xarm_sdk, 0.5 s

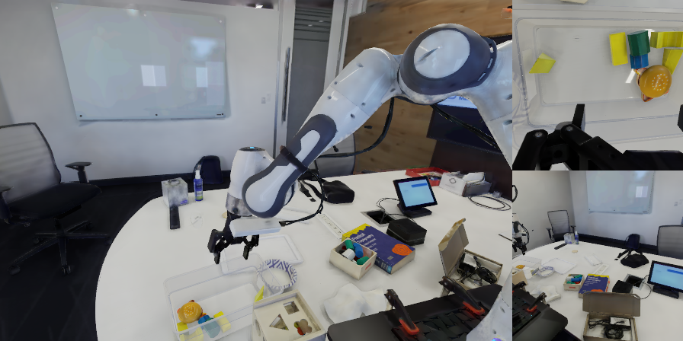R 424 479 204, -4 16 -99, -18 97 17, 88. Camera -165 592 720, 89 -28 -36, -28 -96 3
arm.set_servo_cartesian([423.9, 478.6, 203.8, 170.5, -0.8, -169.6])
arm.set_gripper_position(850)

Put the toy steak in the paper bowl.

arm.set_servo_cartesian([440.7, 586.2, 120.4, 169.9, -0.1, -170.2])
